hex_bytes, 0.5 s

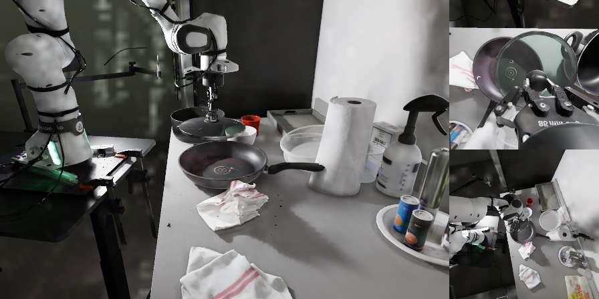R -48 330 1032, -4 100 -4, -14 3 99, 46. Camera 503, -1 41 91, 100 1 0

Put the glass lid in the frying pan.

78E4F09F27F18097FFEEA
